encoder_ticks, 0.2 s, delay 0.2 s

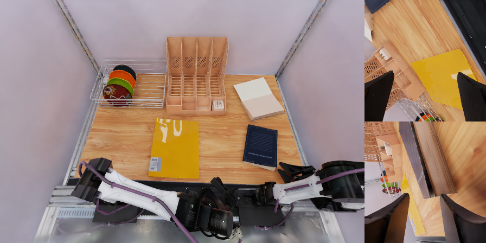R joints -95 104 38 -62 -62 -46, 125 -427 59, 90 21 -38, -35 -17 -92, 43. L joints -105 98 79 -44 -32 42, 11 -86 169, 41 -50 -77, -51 57 -64, 82. Camera -108 14 855, 51 2 -86, 1 -100 -1
970,3232,2482,1345,1341,1522,43,858,3163,2944,1550,1689,2531,82

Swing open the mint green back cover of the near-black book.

974,3235,2483,1345,1329,1518,43,740,3152,2848,1401,1496,2198,83
